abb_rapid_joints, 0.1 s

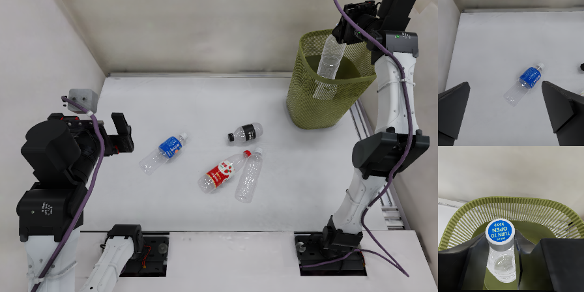R joints -8 118 137 -38 -18 -8, 574 -334 371, 93 18 -32, 20 -98 4, 29. L joints -1 40 69 -45 -1 0, 228 306 357, 96 1 -28, 1 -100 0, 89. Camera -110 41 852, 50 0 -87, -1 -100 0
T_ROB_R: MoveAbsJ [-8.0,118.0,137.1,-37.6,-18.0,-8.3], vmax, fine, tool0;
T_ROB_R: g_MoveTo 28.9;
T_ROB_L: MoveAbsJ [-0.9,39.8,69.1,-44.7,-1.4,-0.1], vmax, fine, tool0;
T_ROB_L: g_MoveTo 89.2;

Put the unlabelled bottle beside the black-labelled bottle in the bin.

T_ROB_R: MoveAbsJ [-6.7,122.9,135.0,-36.5,-15.7,-7.7], vmax, fine, tool0;
T_ROB_R: g_MoveTo 0.0;
